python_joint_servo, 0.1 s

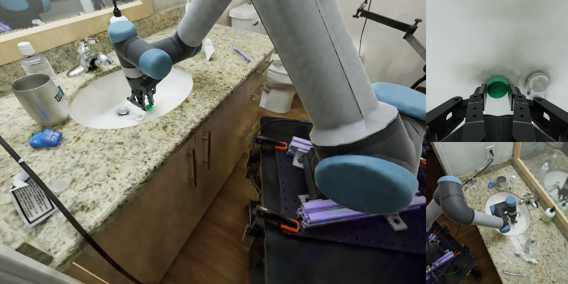R joints -212 -44 95 -147 -99 169, 625 -282 -116, 1 -19 -98, 38 91 -17, 29. Camera 297 349 372, 7 -69 -72, -99 -13 4
arm.servo_j([-3.707, -0.776, 1.660, -2.571, -1.725, 2.958])
arm.gripper.move(0.029)

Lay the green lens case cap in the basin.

arm.servo_j([-3.706, -0.772, 1.664, -2.574, -1.723, 2.957])
arm.gripper.move(0.015)
